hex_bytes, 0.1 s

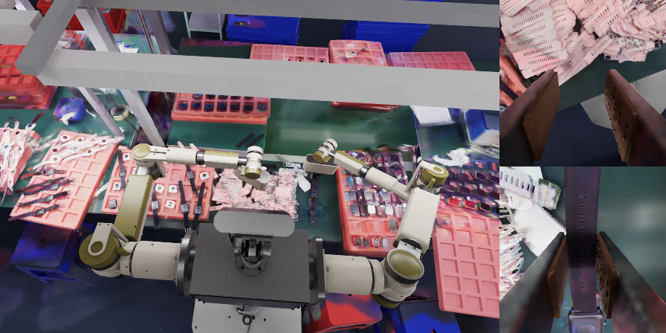R 336 1287 638, -1 100 1, 99 1 -14, 19. L 6 1119 505, -6 100 3, 85 7 -53, 33. Camera 1357, 1 88 47, 100 -1 0

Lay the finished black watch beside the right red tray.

7D38F18617FA7F47C1D7E800800800800800800990
